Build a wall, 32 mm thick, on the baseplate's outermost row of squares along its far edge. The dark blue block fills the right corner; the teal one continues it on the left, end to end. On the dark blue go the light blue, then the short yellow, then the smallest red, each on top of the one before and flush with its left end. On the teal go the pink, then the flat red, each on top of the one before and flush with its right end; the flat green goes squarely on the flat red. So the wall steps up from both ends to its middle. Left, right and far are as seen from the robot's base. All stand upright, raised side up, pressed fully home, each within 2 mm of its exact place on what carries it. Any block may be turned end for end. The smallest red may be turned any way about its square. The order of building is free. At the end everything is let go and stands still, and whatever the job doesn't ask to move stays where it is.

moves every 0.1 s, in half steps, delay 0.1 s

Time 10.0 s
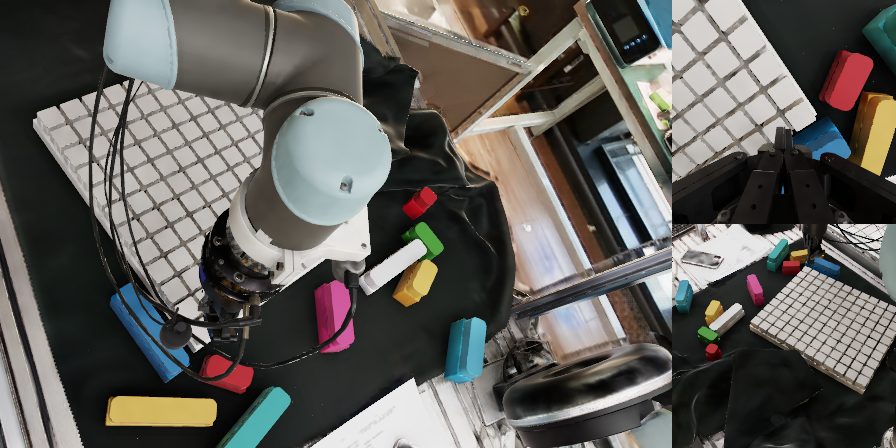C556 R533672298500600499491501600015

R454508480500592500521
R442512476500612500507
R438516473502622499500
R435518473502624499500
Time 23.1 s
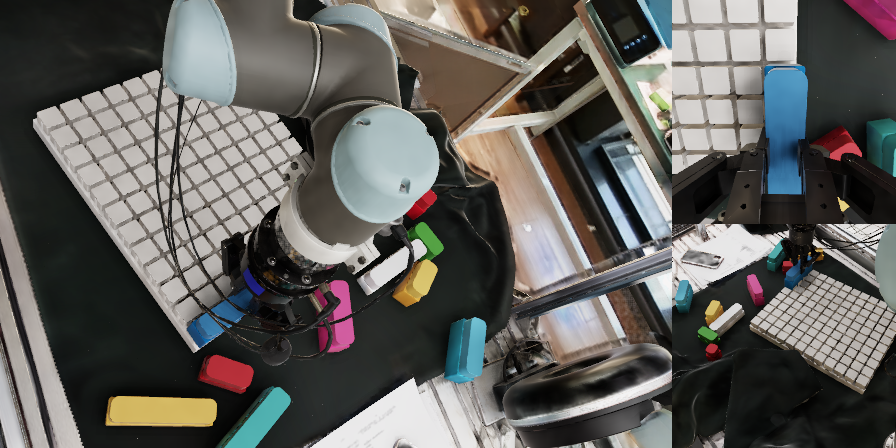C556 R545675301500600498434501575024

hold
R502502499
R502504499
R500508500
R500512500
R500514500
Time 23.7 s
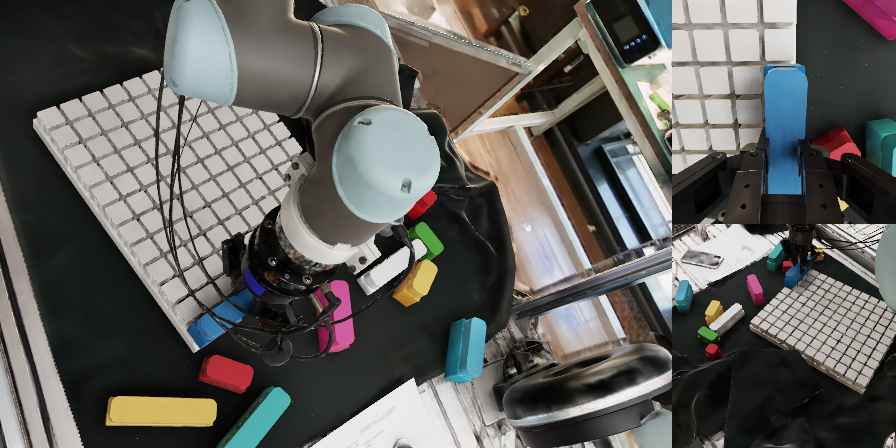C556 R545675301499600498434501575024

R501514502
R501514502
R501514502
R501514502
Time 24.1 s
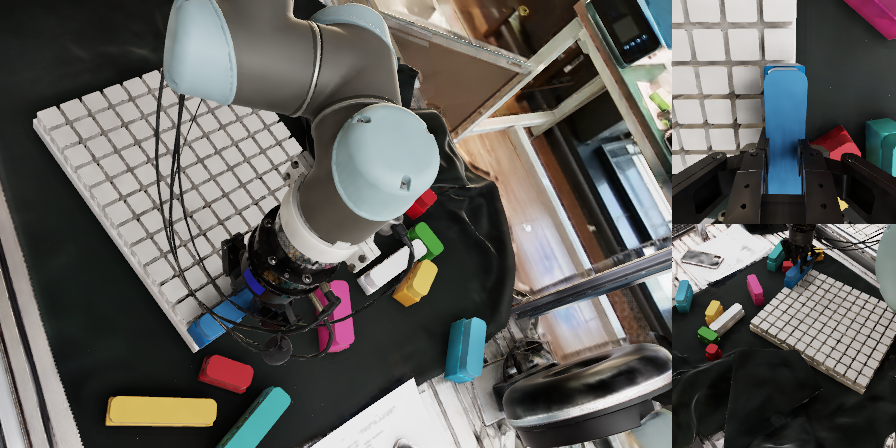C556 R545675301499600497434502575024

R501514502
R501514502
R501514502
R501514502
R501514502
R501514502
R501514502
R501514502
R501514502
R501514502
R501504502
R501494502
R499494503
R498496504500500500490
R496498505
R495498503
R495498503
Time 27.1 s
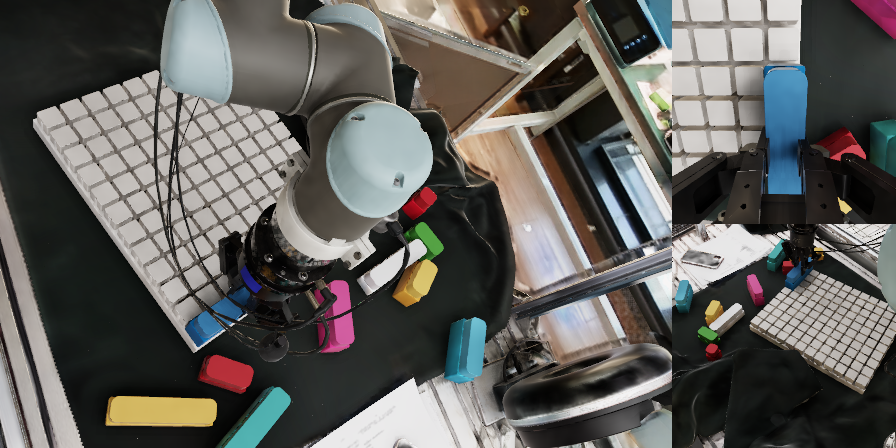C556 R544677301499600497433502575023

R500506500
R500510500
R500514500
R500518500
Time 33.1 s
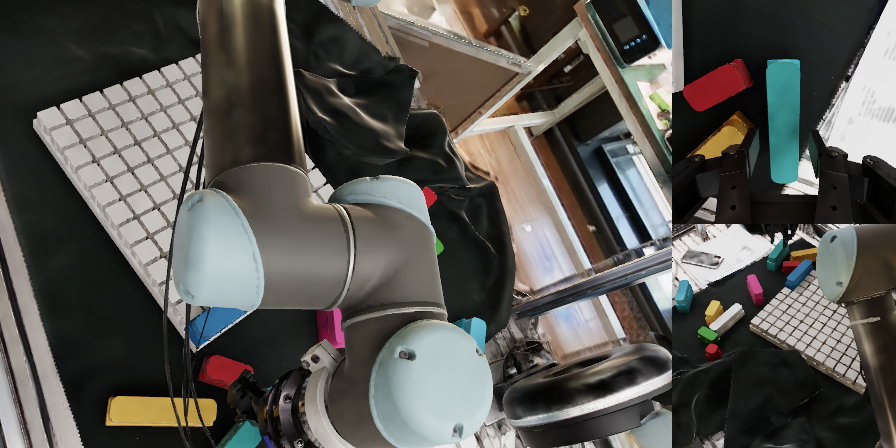C556 R553676262501600499422501563046

R501506497
R499506498
hold
hold
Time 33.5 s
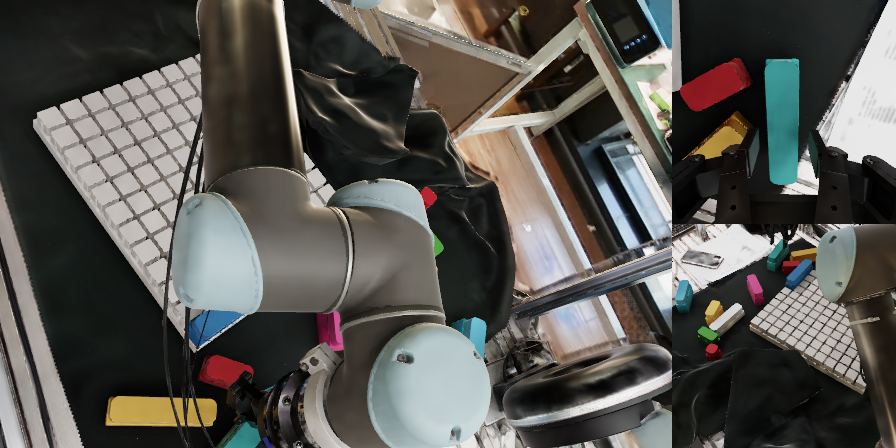C556 R553677262501600499422501563046

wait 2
R501510502
R502518503
R504530502500498500500
R504536502
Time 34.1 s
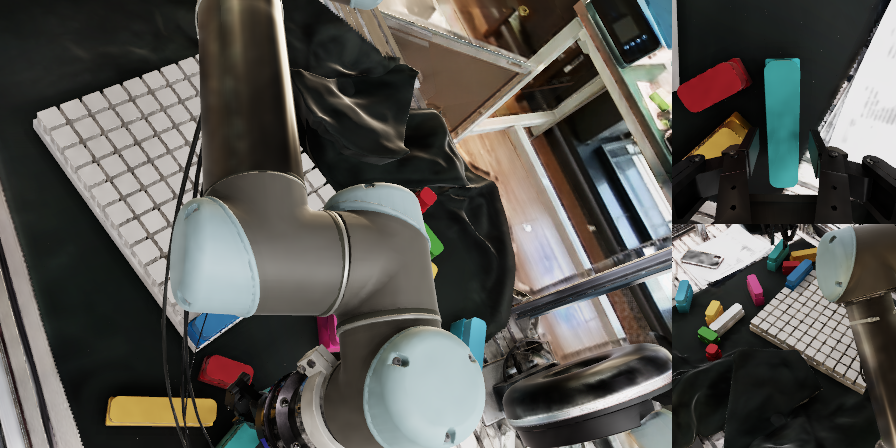C556 R553680262500600500422501563046

R503540501
R503540501
R503536501
R503530501
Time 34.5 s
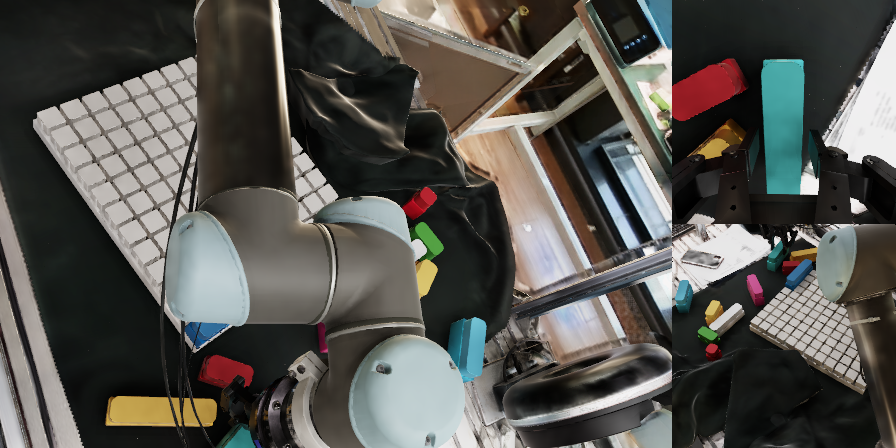C556 R553686262500600500422501562046

R503520501
R502512499
hold
hold
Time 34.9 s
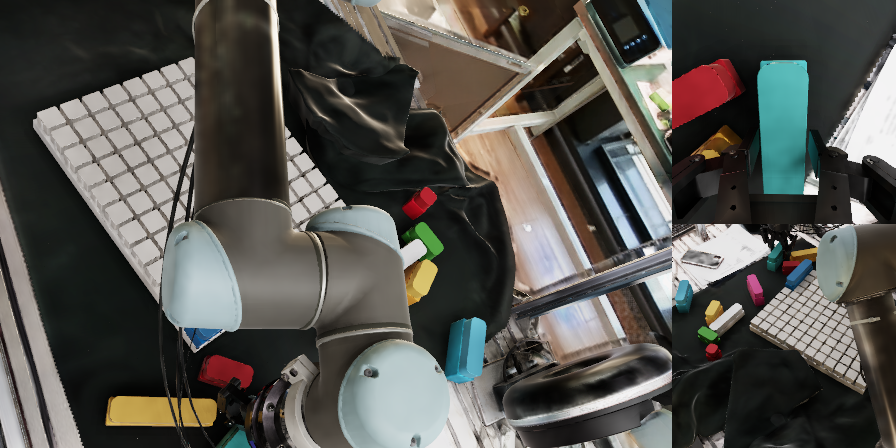C556 R553688262501600499422501562046

R502496499
R503494501
R501494502
R501494502
R500494500
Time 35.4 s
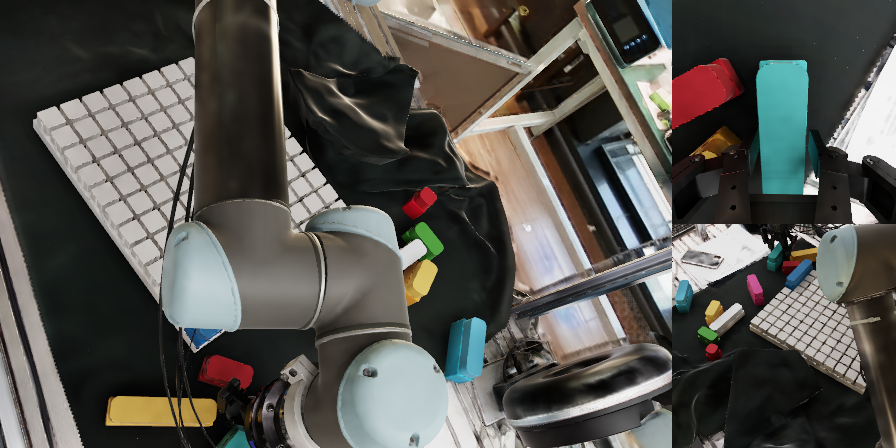C556 R553688262501600499422501562046

hold
hold
hold
hold
R500500500501500502460
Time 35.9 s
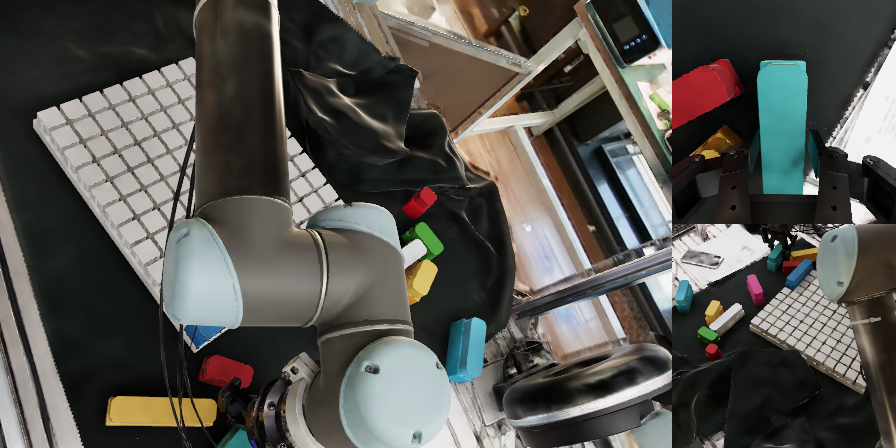C556 R553687262501600499422501562046

R500500500501500502460
R500502500501500502460
R500506500
R501508502500502500468
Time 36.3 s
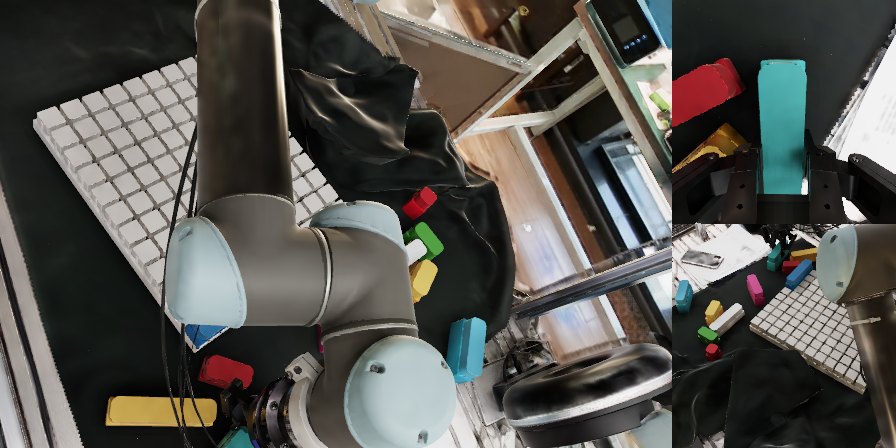C556 R553687262500600499422501562031

R500508500500502500468
R501498502502502499468
R500500500500500500490
hold
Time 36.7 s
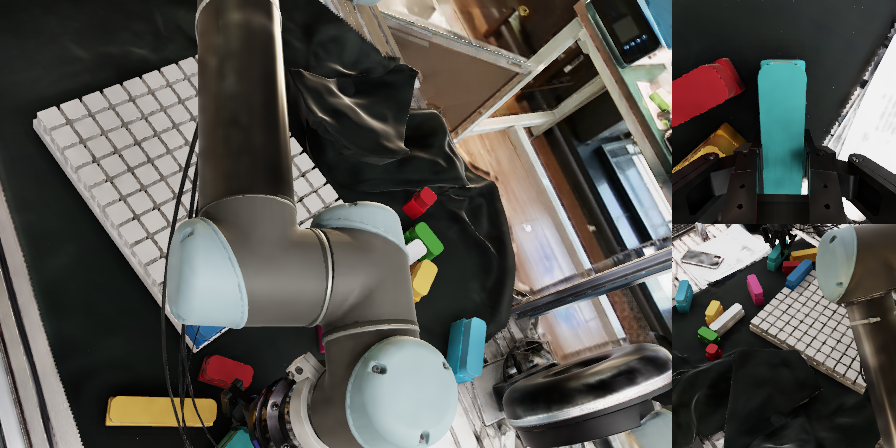C556 R553687262500600499422500562031

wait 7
R500490500
R500482500
R500462500
R500446500
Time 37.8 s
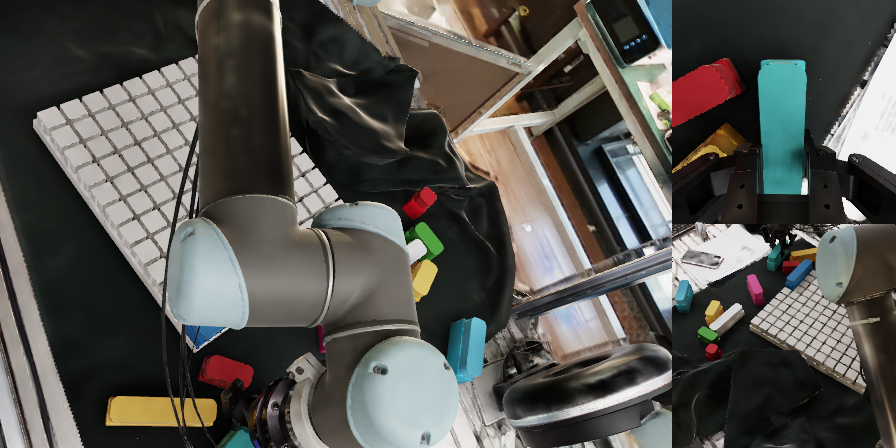C556 R553685262500600499422501562031

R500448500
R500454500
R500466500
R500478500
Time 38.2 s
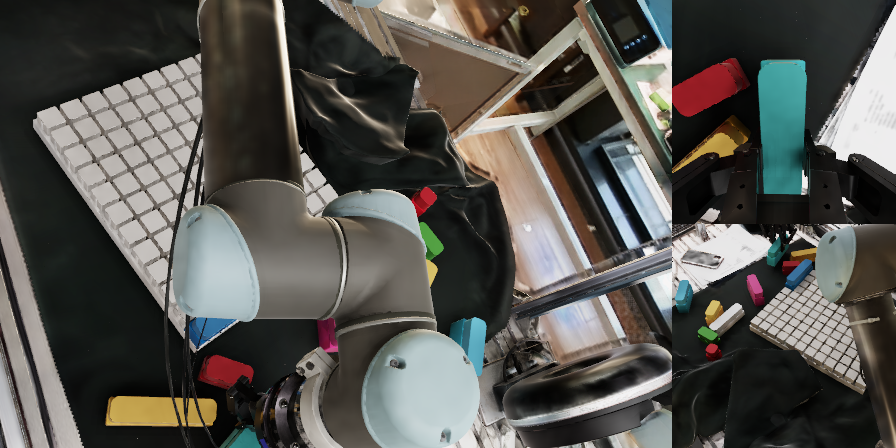C556 R553680262500600499422501562025

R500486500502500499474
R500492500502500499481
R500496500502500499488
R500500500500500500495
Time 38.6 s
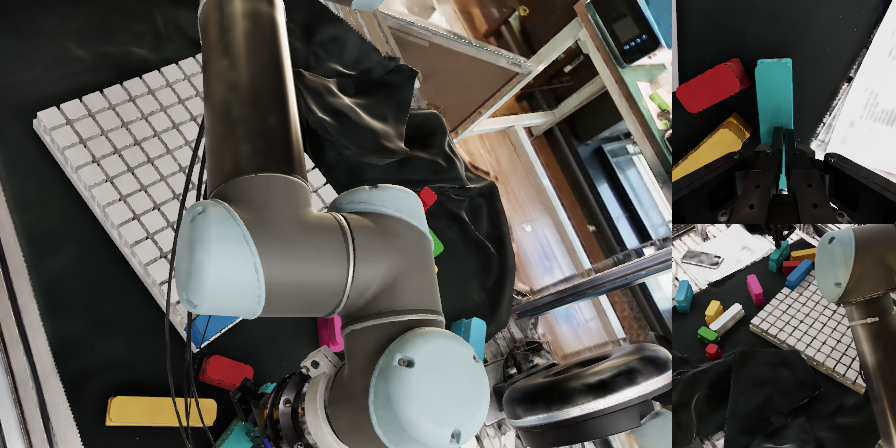C556 R553678262500600499422500562000

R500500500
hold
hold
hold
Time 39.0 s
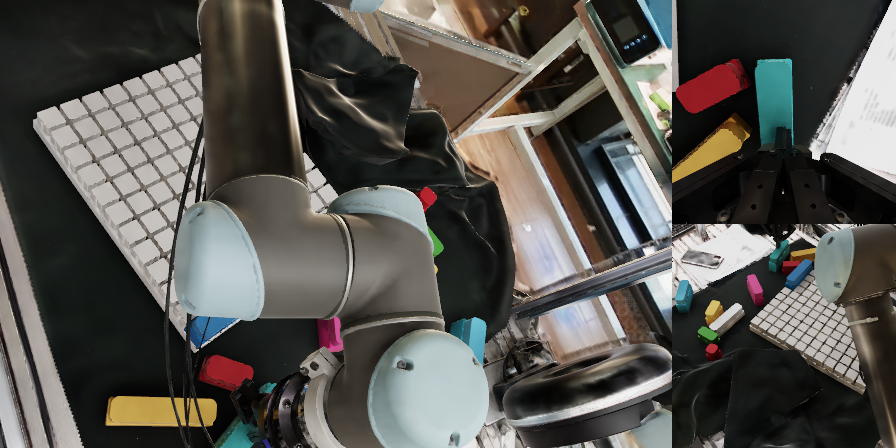C556 R553678262500600500422500562000

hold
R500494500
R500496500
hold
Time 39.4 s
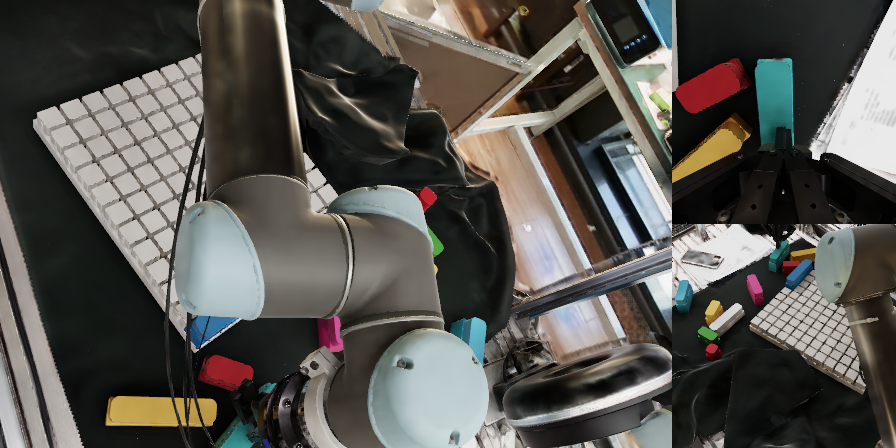C556 R553678262500600499422500562000

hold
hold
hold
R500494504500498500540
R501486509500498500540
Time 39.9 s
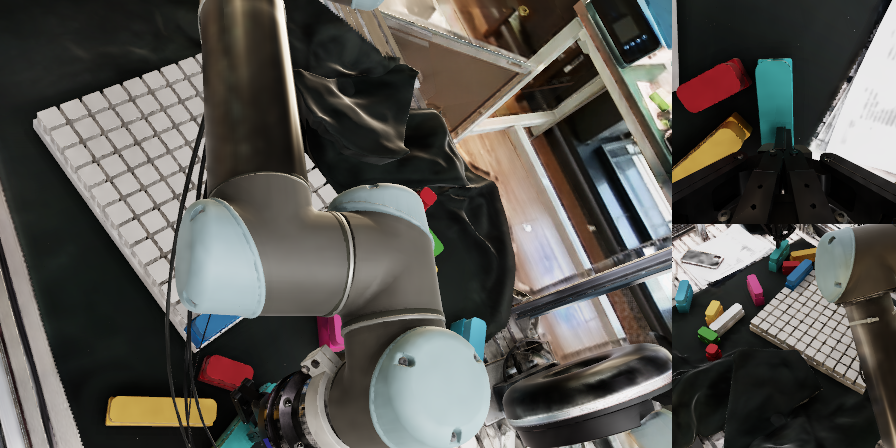C556 R553678262500600499422500562000

R502484515500496500540
R503482519500496500540
R504492517500496500531
R503500512500496500517
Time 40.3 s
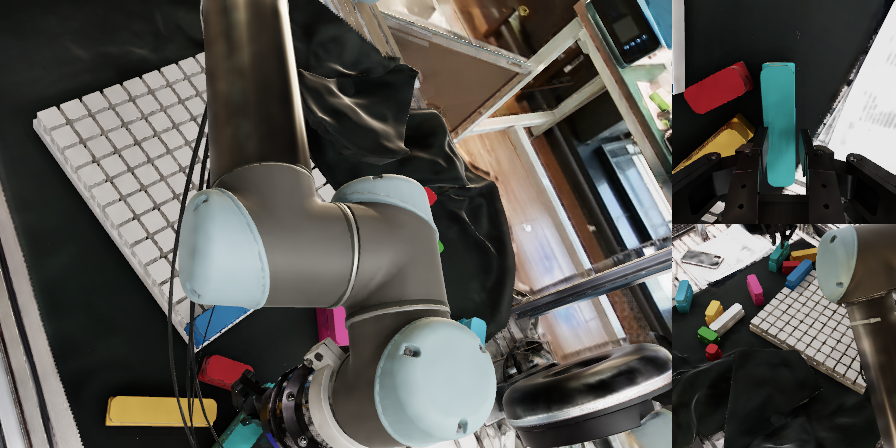C556 R553676264500600499421500561040

R502504506500498500506
R500506504500498500506
R499504503
hold
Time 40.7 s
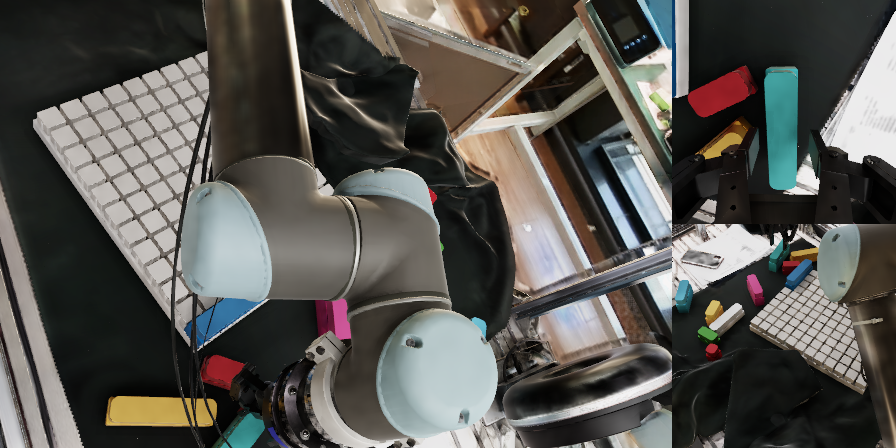C556 R554676265500600499420500560046

hold
hold
hold
R500510500
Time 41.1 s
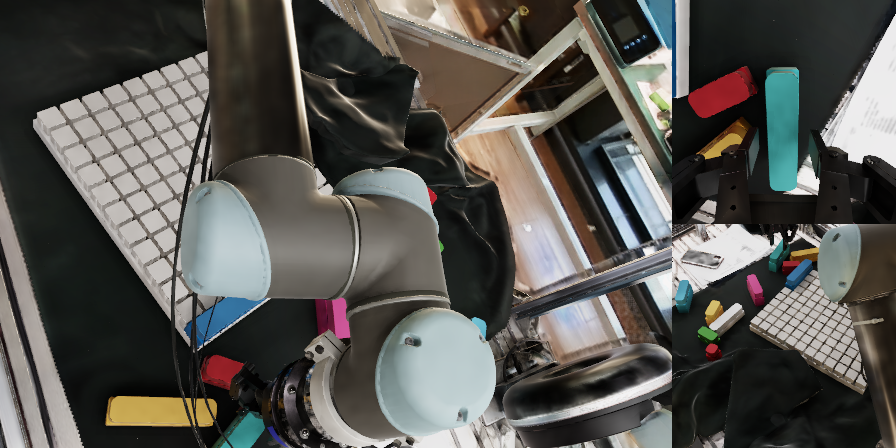C556 R554677265500600499420501560046

R500518500
R500532500
R500540500
R499548498
R499552498
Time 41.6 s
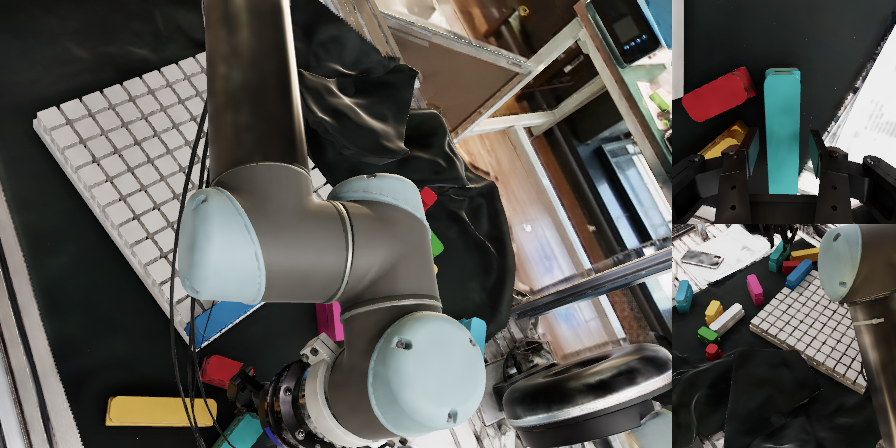C556 R554680265500600499420501560046

R500546500
R500540500
R500530500
R500520500
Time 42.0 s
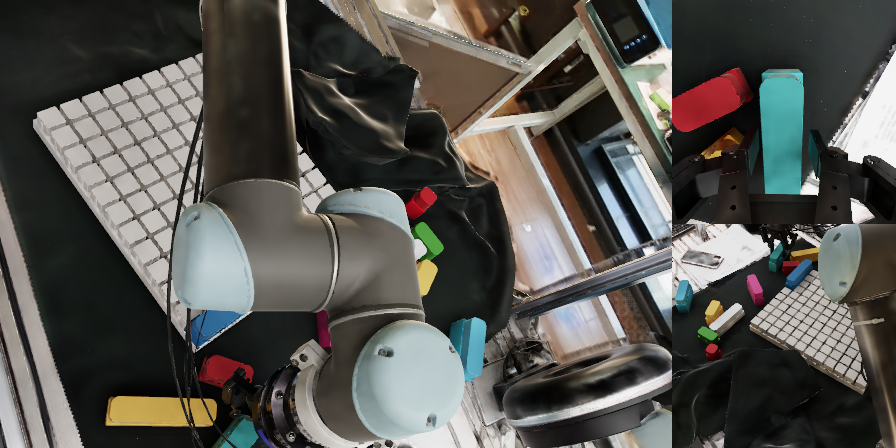C556 R554686265500600499420501560046

R500512500
R500506500
hold
hold
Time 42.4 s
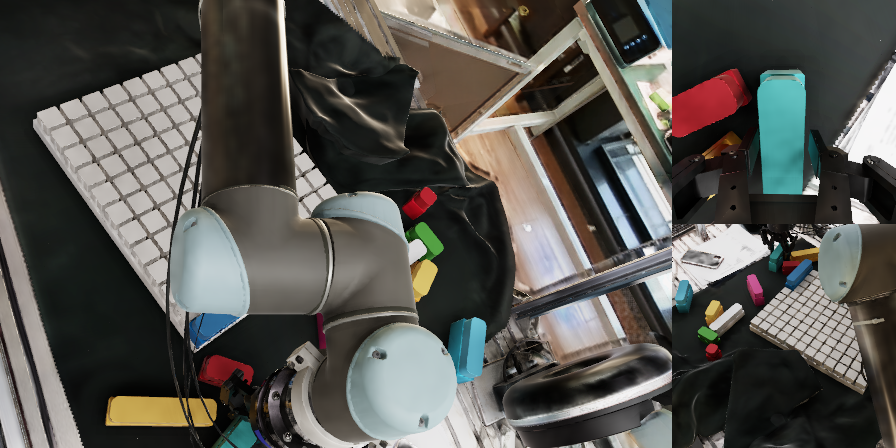C556 R554687265500600499420501560046

hold
hold
R500500500502500499460
R500500500502500499460
R500500500502500499460
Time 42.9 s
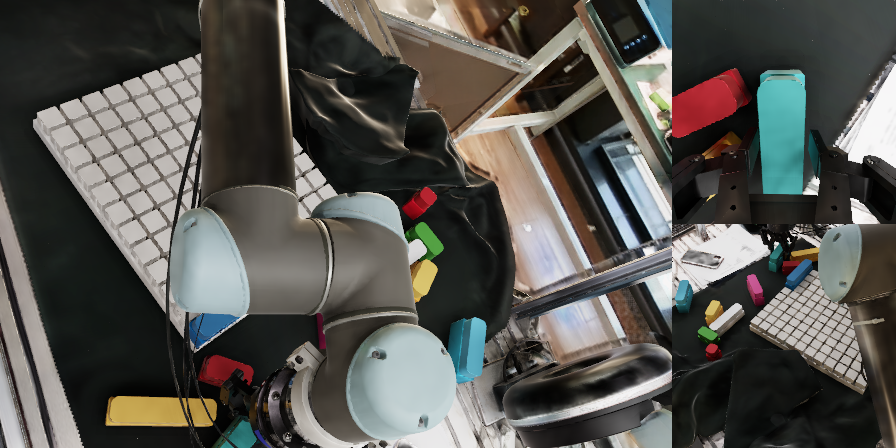C556 R554687265500600499420501560046

hold
R500504500500500500468
R500504500500500500468
R500504500500500500468
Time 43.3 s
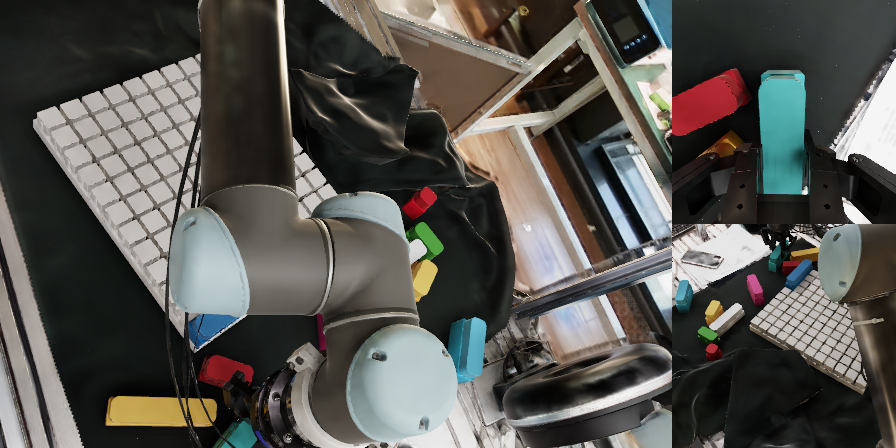C556 R554687265500600499420501560031

hold
R500500500
R500498500
R500494500
R498492501
R498492501
R500492500
R500492500
